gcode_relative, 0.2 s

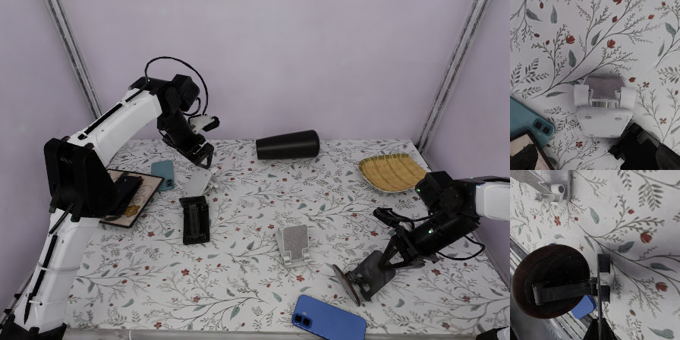R 197 -260 88, -8 62 -78, 28 -74 -61, 3. L 494 192 149, 28 -17 -95, -66 -75 -6, 94. Camera -172 1 668, 76 3 -65, 3 -100 -1

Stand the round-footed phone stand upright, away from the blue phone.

T1 G91 G1 X12.5 Y2.1 Z17.6 A-3.7 B-5.2 C5.4 S0.0
T2 G91 G1 X1.5 Y-1.0 Z-2.2 A0.1 B-0.1 C-0.3 S94.5
